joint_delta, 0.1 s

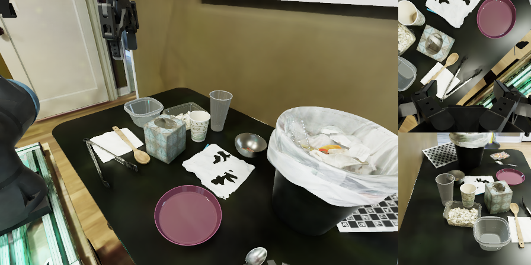R joints -205 -117 117 -90 -89 19, 328 -3 408, 0 1 -100, -70 -71 -1, 84. Camera 133 -492 528, 55 61 -57, 76 -64 5

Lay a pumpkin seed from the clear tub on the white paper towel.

R499500500500501758458
